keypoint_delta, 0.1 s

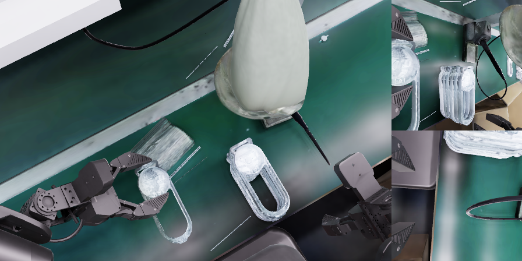R 310 1000 124, -9 98 18, 83 -2 55, 82. L -80 939 175, 67 65 37, 45 4 -89, 71. Camera 1051, 0 96 28, 100 0 0

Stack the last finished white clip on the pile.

R500500500500500500500500500 L534493506494498514506500488
